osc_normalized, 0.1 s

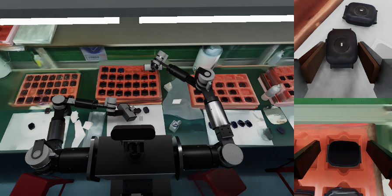R 762 -115 152, 61 0 -80, 0 -100 0, 62. L 427 20 27, 39 -55 -74, -82 -57 0, 40. Camera -146 -42 1271, 49 -2 -87, -3 -100 1

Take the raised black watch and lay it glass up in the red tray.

[-0.026, 0.005, 0.044, 0.026, 0.000, 0.001, -0.63, -0.013, 0.053, 0.058, -0.018, 0.059, 0.045, 0.22]
